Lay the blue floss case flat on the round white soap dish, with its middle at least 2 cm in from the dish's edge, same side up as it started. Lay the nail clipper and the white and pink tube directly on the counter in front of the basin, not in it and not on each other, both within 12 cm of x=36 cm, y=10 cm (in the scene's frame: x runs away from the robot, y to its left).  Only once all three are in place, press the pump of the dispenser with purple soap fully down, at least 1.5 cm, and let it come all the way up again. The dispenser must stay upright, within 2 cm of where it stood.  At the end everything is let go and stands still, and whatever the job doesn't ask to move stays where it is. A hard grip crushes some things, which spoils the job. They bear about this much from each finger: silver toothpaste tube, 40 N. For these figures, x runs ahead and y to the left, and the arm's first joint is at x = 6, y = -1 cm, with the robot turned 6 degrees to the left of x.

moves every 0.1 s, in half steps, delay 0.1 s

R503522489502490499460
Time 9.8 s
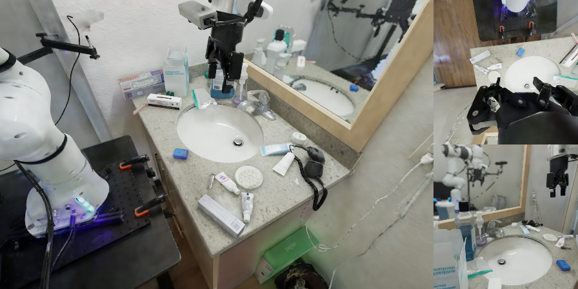C545 R503573377485598489459504591087e405481338

R505546480502480499460
R507560473504466499460
R510564468504456499467
R510560468506450498477
R511554470506446498488
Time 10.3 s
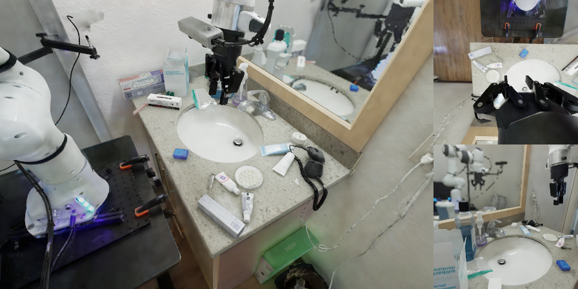C545 R504583373486598489440500580042e406481338

R509552471507444496500
R509550473507444496500
R509552473505444496500
R507550473505444496500
R508552475505444496500
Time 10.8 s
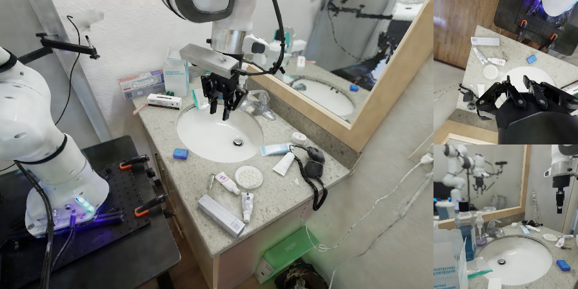C545 R505592368490599489419498558041e407481337

R508552475507444496500
R508552475507444496500
R508552475506444498500
R508552477506444498500
R511552478505444496500
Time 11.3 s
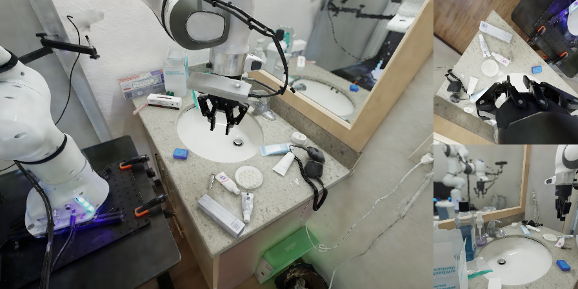C545 R506603363494599491403496524041e409481337

R511552478507442496500
R511552478507442496500
R509552479507444496500
R509552479506444498500
R509552481506444498500
